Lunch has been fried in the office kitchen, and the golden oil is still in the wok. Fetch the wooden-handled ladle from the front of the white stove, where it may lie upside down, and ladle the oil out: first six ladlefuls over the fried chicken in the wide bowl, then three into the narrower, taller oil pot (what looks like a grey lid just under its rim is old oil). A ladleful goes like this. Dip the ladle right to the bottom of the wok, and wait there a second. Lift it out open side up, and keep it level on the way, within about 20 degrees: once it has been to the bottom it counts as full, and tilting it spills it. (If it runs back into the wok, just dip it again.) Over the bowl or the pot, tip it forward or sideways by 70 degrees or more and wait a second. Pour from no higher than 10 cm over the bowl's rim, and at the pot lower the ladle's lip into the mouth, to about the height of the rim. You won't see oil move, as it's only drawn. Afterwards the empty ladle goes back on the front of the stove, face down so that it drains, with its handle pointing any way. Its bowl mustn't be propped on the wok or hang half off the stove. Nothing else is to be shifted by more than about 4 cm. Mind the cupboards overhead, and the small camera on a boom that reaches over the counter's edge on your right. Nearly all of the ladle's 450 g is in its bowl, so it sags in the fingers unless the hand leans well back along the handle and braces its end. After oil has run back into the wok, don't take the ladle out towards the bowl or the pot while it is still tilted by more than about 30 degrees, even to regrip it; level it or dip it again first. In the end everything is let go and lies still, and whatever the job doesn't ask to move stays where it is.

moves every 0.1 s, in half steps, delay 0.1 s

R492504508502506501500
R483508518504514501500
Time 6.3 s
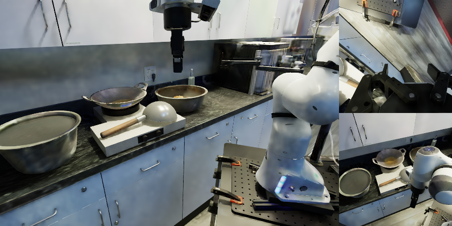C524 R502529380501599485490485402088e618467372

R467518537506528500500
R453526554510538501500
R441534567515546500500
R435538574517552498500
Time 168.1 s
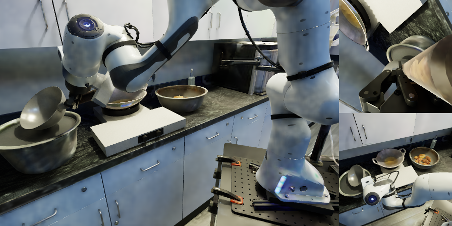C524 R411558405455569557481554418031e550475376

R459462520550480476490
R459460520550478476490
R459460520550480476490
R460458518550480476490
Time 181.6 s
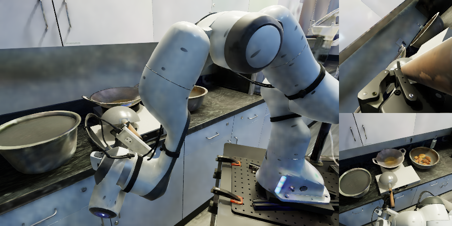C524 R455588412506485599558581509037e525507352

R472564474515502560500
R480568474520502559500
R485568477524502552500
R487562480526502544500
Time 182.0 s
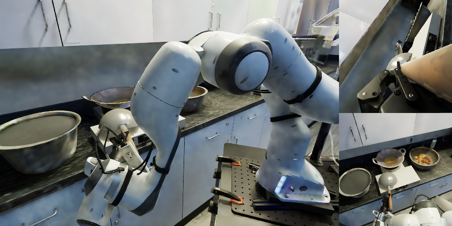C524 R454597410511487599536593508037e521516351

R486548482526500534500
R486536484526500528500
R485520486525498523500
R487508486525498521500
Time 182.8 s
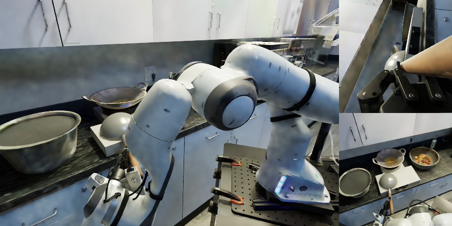C524 R454612409515483597515598515036e517533349

R489492487524498512500
R491492487522498512500
R491490487520498509517
R493488486519498507517
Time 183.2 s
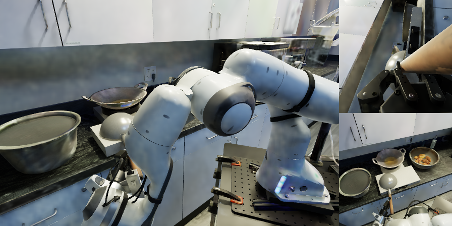C524 R453613409516481597512598517038e517535349

R493488486517498507515
R493486486517496505506
R493484488517496505500
R493486488515496504500
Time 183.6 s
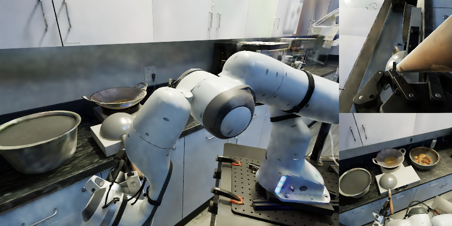C524 R453613408517479596510598519054e517538349

R492490492512496501500
R491492496508496500500
R491494502
R495496505
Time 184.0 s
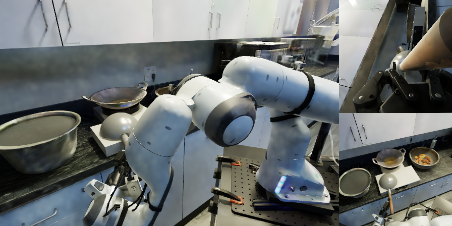C524 R453612406516474595509596525054e517540347

R497496505
hold
hold
hold
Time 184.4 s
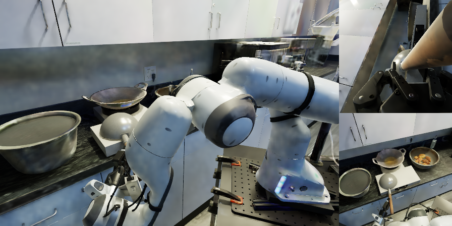C524 R452611407515473595509596526054e517541347

hold
R496504491498502499534
R489508479498502499534
R479510455498502499532
R473512437499502498523
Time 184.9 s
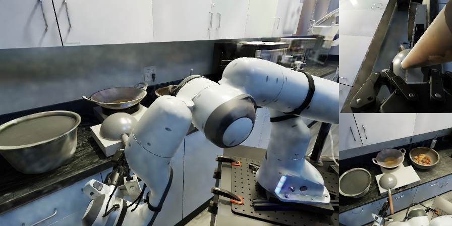C524 R451611406515474595508596525074e517542347

R475514438501502498514
R474500433501502498505
R474486433
R482474450
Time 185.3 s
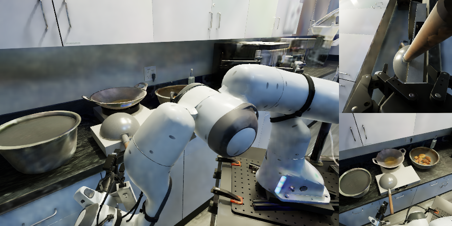C524 R446610397514473595508596526088e518546345

R487468463
R495478480
R500488492
R503494497
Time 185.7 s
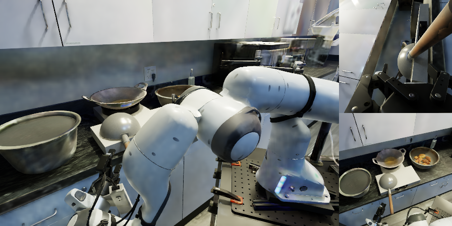C524 R444607393515474595508596525088e519547343

R503496497
R503498497
R503498497
R503498497
R503498497
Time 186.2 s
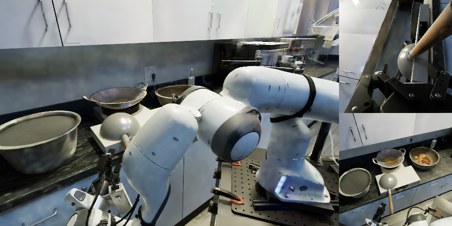C524 R444606393515473595509596525088e519547343

R503498497
R503498497
R503498497
hold
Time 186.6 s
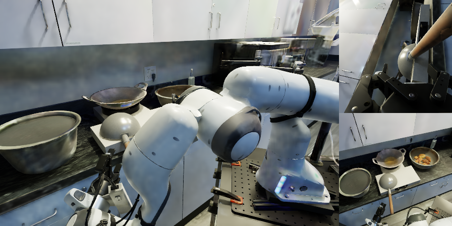C524 R444606393515473595509596525088e519547343

hold
hold
hold
hold
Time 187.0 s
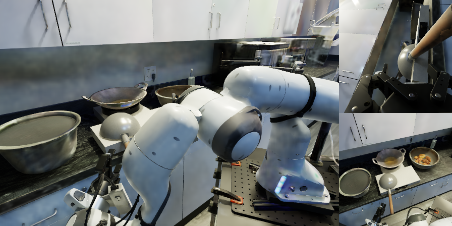C524 R445606392516474595509596525088e519547343

hold
hold
hold
hold
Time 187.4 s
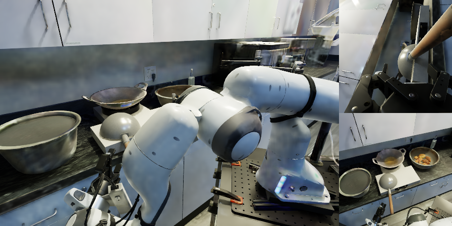C524 R445606392516474595509596525088e519547343

hold
hold
hold
hold
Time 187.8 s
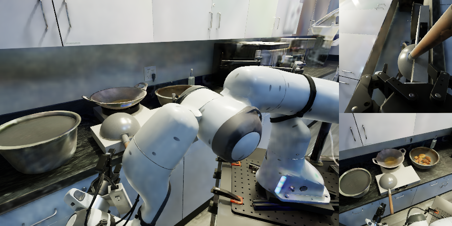C524 R445606392516474595509596525088e519547343

hold
hold
hold
hold
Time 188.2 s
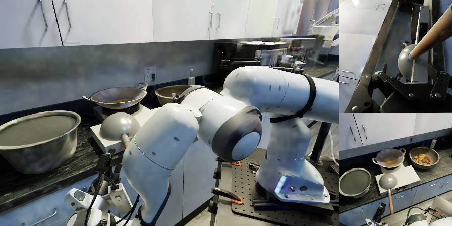C524 R445606392516474595509596525088e519547343

done
